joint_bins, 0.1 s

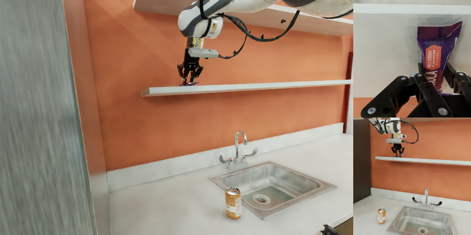R joints -3 20 7 -74 -3 116 -1, 755 39 644, 39 3 -92, -5 100 1, 35. Camera -46 429 591, 92 -36 -13, -37 -93 -6

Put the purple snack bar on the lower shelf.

128 128 128 128 128 128 128 1
